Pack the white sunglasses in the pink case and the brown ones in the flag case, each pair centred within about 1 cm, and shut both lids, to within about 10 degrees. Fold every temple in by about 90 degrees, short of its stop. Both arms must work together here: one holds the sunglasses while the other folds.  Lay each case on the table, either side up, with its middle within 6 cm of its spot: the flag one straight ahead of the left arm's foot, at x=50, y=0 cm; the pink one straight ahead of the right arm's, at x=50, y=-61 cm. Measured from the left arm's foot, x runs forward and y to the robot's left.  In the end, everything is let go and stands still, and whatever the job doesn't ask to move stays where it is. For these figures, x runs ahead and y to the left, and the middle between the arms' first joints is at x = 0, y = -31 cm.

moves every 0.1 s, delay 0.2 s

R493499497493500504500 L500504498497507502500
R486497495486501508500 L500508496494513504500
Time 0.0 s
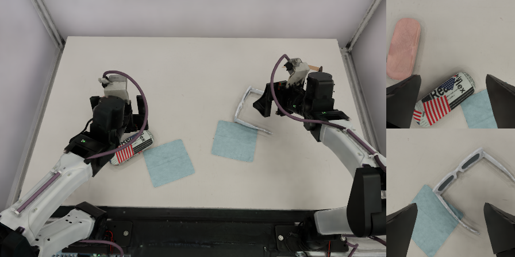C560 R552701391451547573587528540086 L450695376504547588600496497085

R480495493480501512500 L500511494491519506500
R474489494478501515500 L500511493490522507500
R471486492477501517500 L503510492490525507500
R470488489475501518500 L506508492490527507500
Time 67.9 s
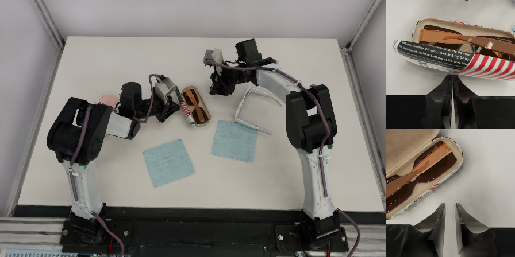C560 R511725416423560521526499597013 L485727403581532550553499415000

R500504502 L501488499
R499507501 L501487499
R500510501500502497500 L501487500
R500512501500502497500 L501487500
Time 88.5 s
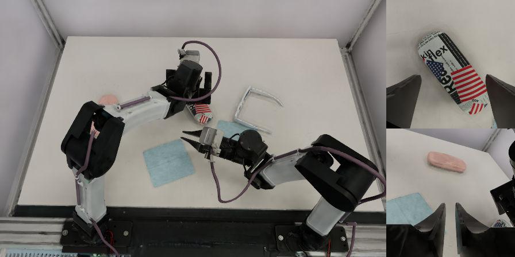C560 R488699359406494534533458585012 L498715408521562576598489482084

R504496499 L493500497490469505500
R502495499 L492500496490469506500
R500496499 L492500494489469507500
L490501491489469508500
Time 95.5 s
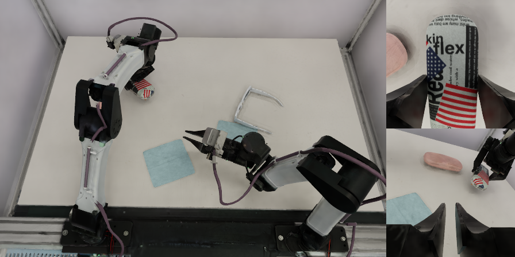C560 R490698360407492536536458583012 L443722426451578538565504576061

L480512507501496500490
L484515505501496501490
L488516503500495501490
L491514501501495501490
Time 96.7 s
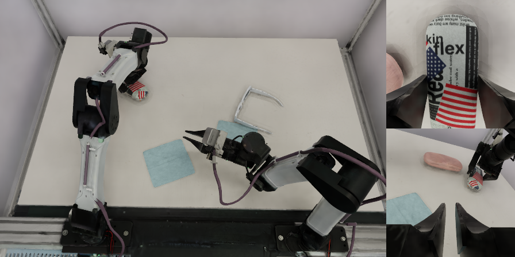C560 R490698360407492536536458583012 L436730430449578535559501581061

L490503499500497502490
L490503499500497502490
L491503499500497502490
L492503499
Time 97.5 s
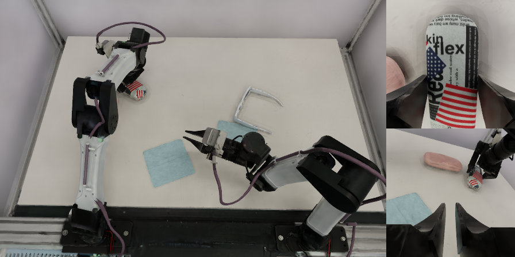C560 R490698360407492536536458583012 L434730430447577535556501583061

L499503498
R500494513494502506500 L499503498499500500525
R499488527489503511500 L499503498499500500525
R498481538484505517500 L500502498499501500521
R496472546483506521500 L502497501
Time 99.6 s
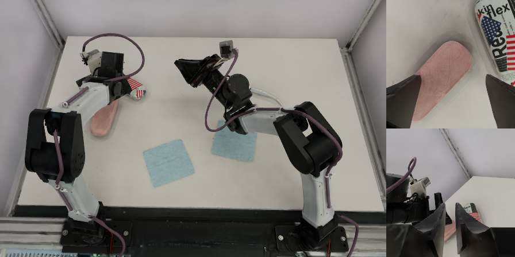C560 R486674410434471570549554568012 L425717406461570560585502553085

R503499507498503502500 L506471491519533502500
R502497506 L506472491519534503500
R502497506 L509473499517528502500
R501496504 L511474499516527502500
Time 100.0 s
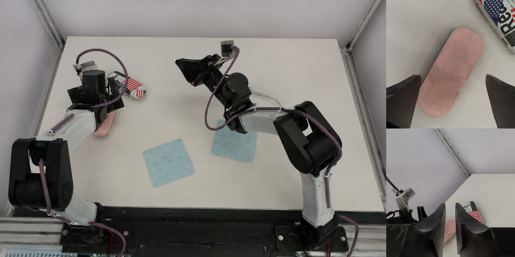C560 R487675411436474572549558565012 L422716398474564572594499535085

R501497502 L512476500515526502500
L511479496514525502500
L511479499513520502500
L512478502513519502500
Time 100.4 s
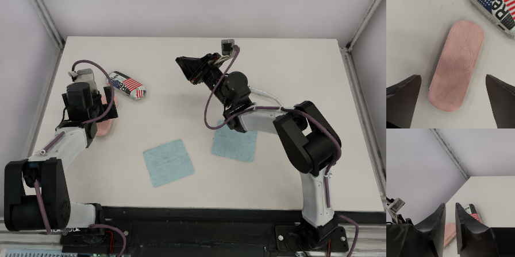C560 R487674412438473573550559564012 L420715393487558580598498518085

L512479503512518502500
L510481501512517502500
L509480500512516502500
L510480501512516502500
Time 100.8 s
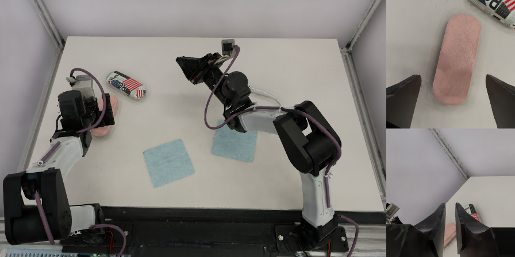C560 R487674413438473573550559564012 L419715389497555584600498506085

L510480501512516502500
L510480502511515502500
L511481504510513502500
L511480506509512501500
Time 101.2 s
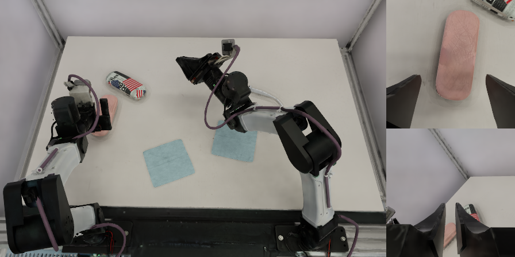C560 R487674413438473573550559564012 L418716386502552585600498499085

L511480507509510501500
L510481507509509501500
L510481507509508501500
L510481507508508501500
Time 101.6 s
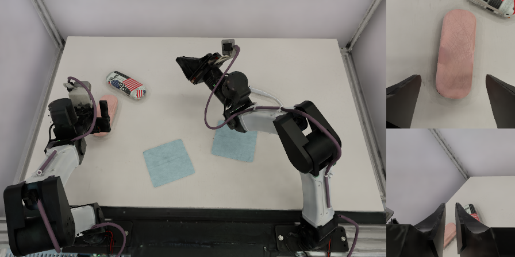C560 R487674413438473573550559564012 L419715386505551586600498495085

L508483506507507501500
L506488505505505501500
L504493504503503500500
L502497502
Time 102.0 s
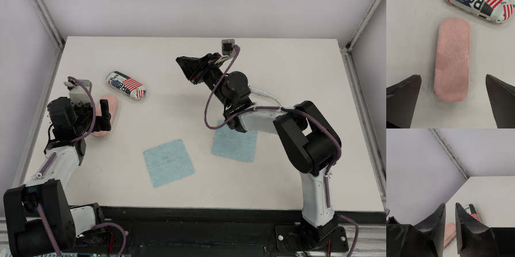C560 R487674413438473573550559564012 L420712387509546588599499490085

hold
hold
hold
hold
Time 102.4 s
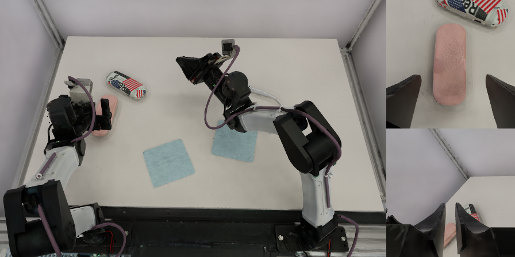C560 R487674413438473573550559564012 L421711388512544589599500487085

L499511509500500500500
L498519515
L498524519499501500500
L499525513
L500518508
L500513505503501501500
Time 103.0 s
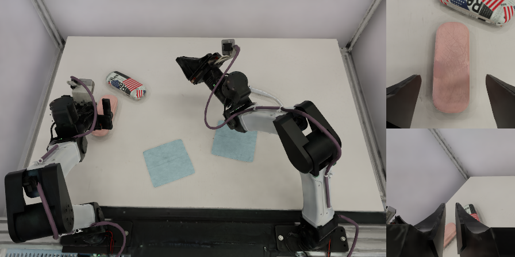C560 R487674413438473573550559564012 L421717391512547588599499487085

L501511501
L502513499
L502513499
L502515498
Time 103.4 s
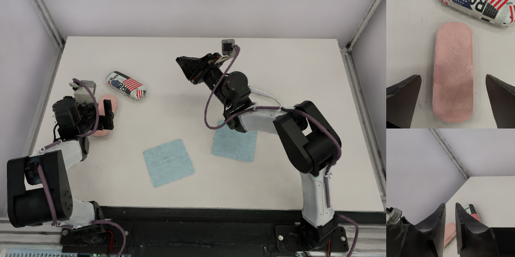C560 R487674413438473573550559564012 L420720393512545589599500487085

L502518497
L502518497
L502516497
L502513497
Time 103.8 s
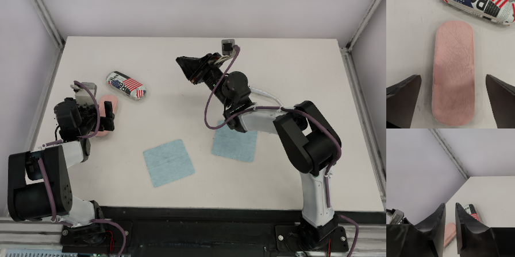C560 R487674413438473573550559564012 L420722393512544589599500487085

L502509497
L502507497
L502508497
L502509496
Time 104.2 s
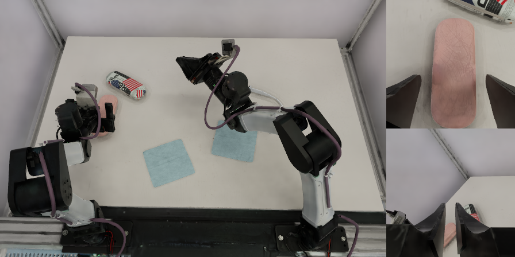C560 R487674413438473573550559564012 L420724393512543589599500487085

L502509496
L502509496
L502506497
L501503498
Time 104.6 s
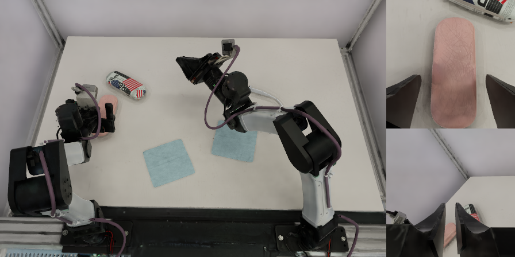C560 R487674413438473573550559564012 L420724393512543589599500487085

hold
hold
hold
hold
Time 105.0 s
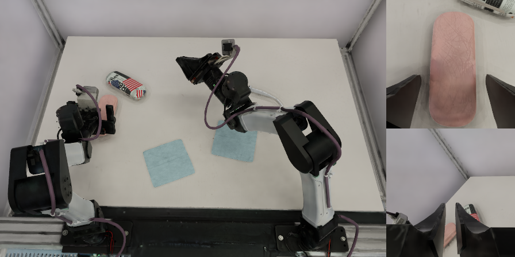C560 R487674413438473573550559564012 L420726392512545588599500486085

R503500501497501504540 L500499501501500500492
R506499502494502508540 L500499501501500500492
R509499503492503512540 L500499500500500500484
R512498504490504515535 L500500500500500500484
R514498504489505516530 L500501500500500500484
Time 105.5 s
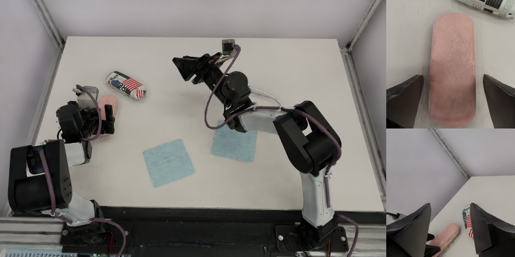C560 R487674413438473574548561562052 L420726392512544589599500486076

R514495504490505517517 L500501500500500500484
R514492503490505518500 L500495500500500500484
R515490503491505519500 L500489500499500500484
R514488502492505518500 L504475502497502494484
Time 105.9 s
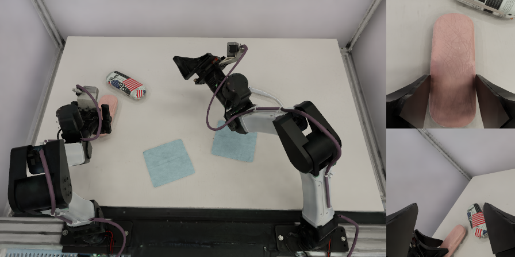C560 R489676414443475578544572554084 L420726393512544589599500486057

R513487501493506518500 L508461505494503489492
R511485501495505516500 L509456509494503487492
R510484500495505515500 L510449512494503484492
R509484499495504515500 L512454509491503481490
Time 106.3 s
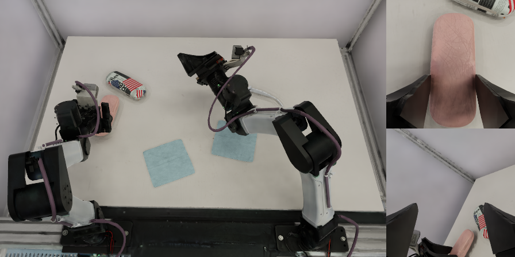C560 R493677416451477584535583543084 L422721393516547587599496484057

R507484498496503514500 L512463504489502482490
R505485499495504514500 L518462507489502480490
R503484499494504515500 L522463510488503479490
R501485499495503513500 L521469509489502481490
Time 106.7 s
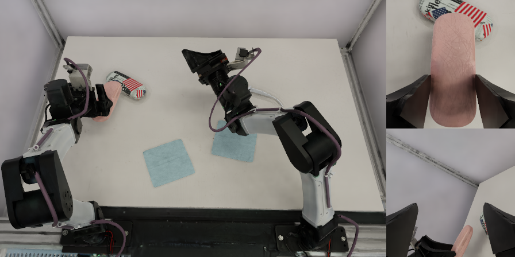C560 R495676417457477587528589537084 L425709397526549583596482481057

R497485499494503513500 L527471514489503480490
R495483499494503514500 L532473514488503480490
R494482499495503513500 L532475514489504481490
R493479500496503514500 L534471517490504481490
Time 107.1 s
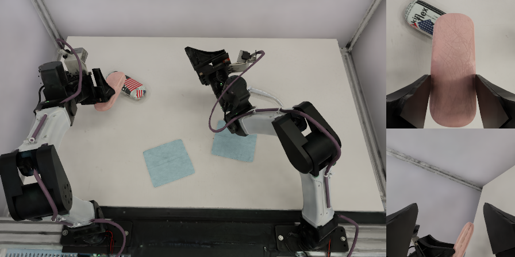C560 R496676419462480591521593529084 L430700401535551579592466481057

R493478502496503515500 L534469518490504480490
R493479502496503514500 L532471517491503481490
R492482502495503514500 L535469518490504480490
R491486502494503514500 L536468517490504480490
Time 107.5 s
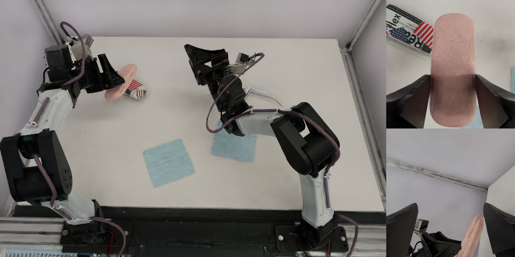C560 R495675419467482593512597523084 L438695408546552572585450482057

R492488502494503512500 L533469516490503482490
R491489503494503513500 L535467518490504481490
R491491504493503513500 L536467517489504480490
R491492503494503512500 L532469516490504481490
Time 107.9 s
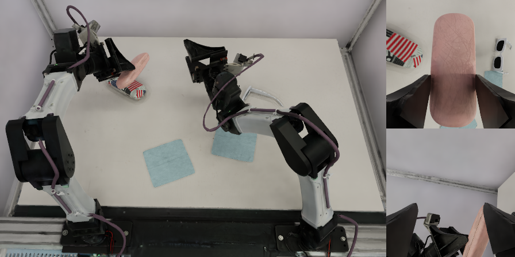C560 R494672420472484595502598518084 L447689414556550567576437484057

R490495503493503512500 L534468516490504480490
R490498504492503512500 L535466515489504480490
R490499504492503511500 L533466514490504481490
R490500505492503511500 L534464516490505481490
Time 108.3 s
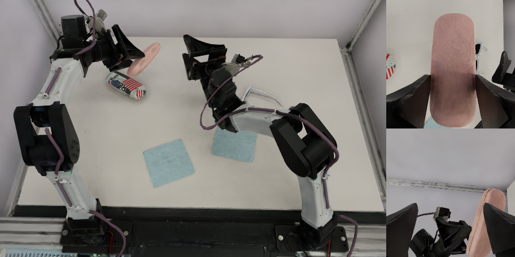C560 R493670421476486596493599512084 L456684421565545561564425487057

R489503504492503511500 L533466514490505481490
R489505504492502510500 L531466514490504482490
R490506503494502508500 L523473507492503486490
R491505502494501507500 L520474505493503488490
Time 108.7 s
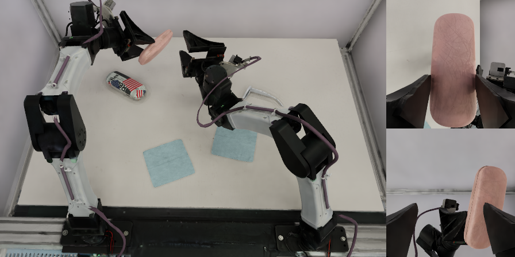C560 R492668423480490597483598507084 L465678428574539555551415492057

R492504502495501506500 L517473505495503489490
R491502502496501506500 L517472507497503490490
R491502501496501505500 L516475506497503491490
R490502501497501504500 L515477504498503492490
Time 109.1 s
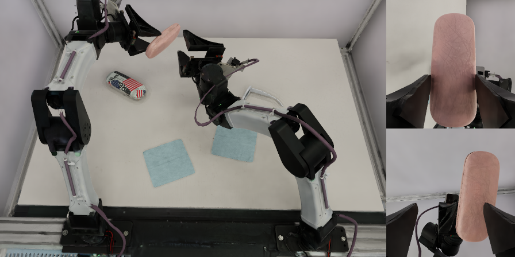C560 R492669424482493598477597502084 L470675431578535551543410497057

R490503500497501504500 L513477504499502493490
R491503501497501504500 L512477503500502493490
R491503500497501504500 L511476504500502493490
R491502500497501503500 L511476504500502493490
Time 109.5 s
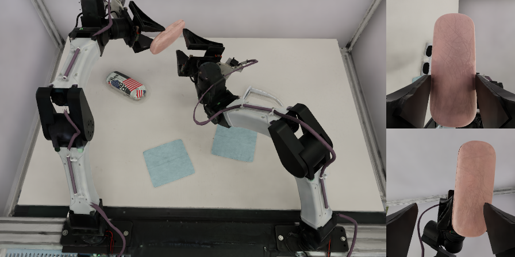C560 R491669424483495598474597501084 L473673433581533549537407501057

R492502500498500503500 L509478503501502495490
R492502500 L507480501502502496490
R492502500 L506481500502502497490
R493502499 L505482499502502497490
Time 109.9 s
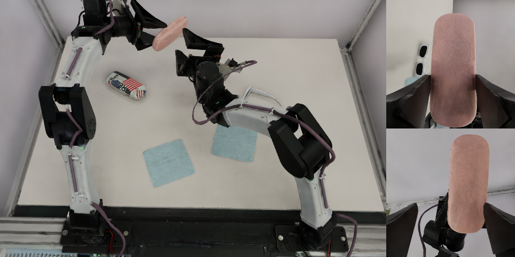C560 R491669425484496599472596499084 L475672434582531548534406503057

R495501499 L505482499503501498490
L504483499502501498490
L504485499503501498490
R502499501 L503487499
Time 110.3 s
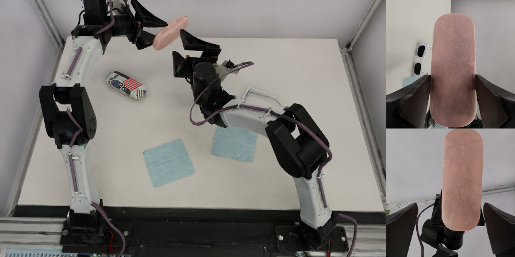C560 R489670424483497599471596498084 L475670434583530548533405503057

L501494499
L500498499
hold
hold
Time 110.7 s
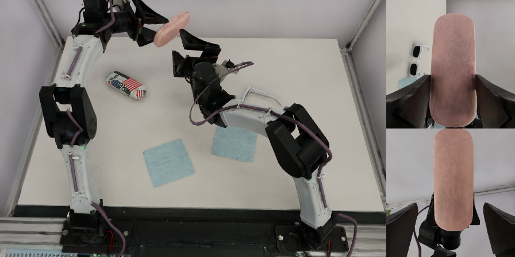C560 R489669424483497599470595498084 L476667434584527547531405501057

R503502511
R505504519
R505505523
R507506523
R505504517
